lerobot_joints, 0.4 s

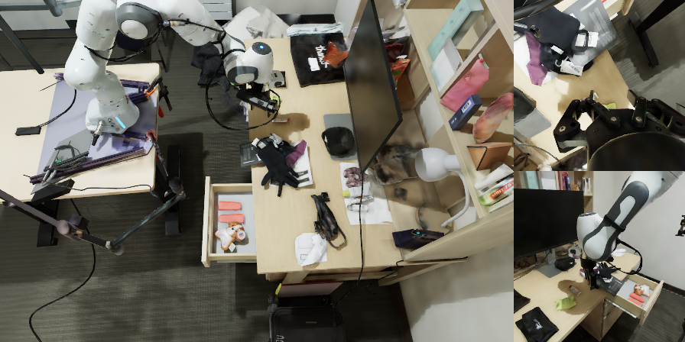R joints -12 32 8 -116 -15 149 -45, 597 -38 97, 0 -7 -100, -82 57 -4, 77. Camera 475 -904 1275, 6 44 -90, 99 -10 1
{"j1.pos": -11.6, "j2.pos": 32.0, "j3.pos": 8.4, "j4.pos": -116.4, "j5.pos": -15.5, "j6.pos": 148.8, "j7.pos": -45.5, "grip.pos": 88}

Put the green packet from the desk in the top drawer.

{"j1.pos": -8.5, "j2.pos": 38.2, "j3.pos": 10.6, "j4.pos": -106.9, "j5.pos": -13.7, "j6.pos": 144.8, "j7.pos": -43.8, "grip.pos": 89}
